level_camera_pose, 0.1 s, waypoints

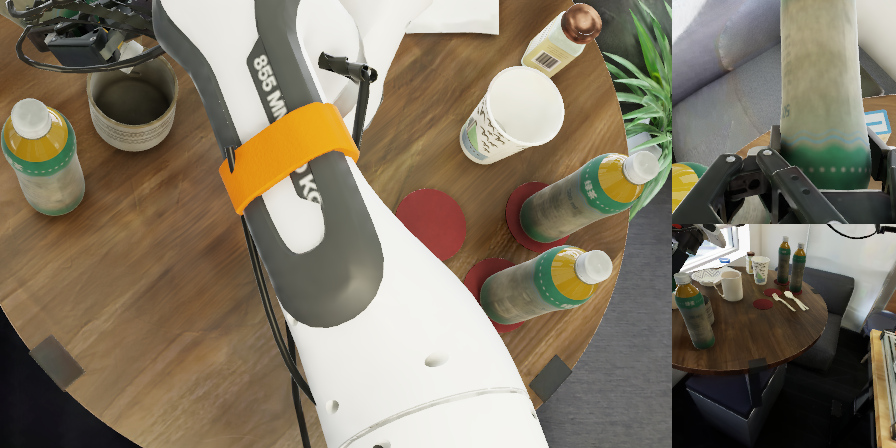R -84 690 343, -75 66 10, 36 28 89, 60. Camera 848, 23 95 23, 97 -24 0
R479673336425566510536528589060

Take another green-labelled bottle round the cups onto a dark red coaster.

R481672336425566511537527589020
